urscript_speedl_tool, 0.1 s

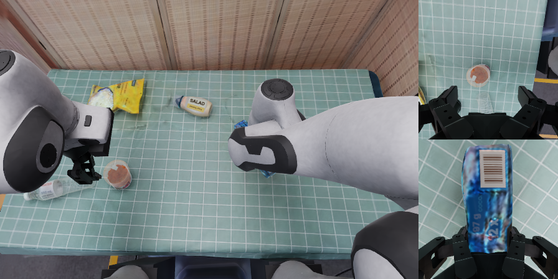R 139 773 295, 1 100 -3, -87 -1 -50, 48. L -276 554 185, -1 100 -2, 3 -2 -100, 85. Camera 850, -2 92 39, 100 2 0

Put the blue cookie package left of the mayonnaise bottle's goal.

speedl(in_tool([0.121, -0.030, 0.010, -0.02, 0.01, 0.59]), a=5) # right
rq_move(111) # right
speedl(in_tool([0.000, 0.000, 0.000, 0.00, 0.00, 0.00]), a=5) # left
rq_move(0) # left
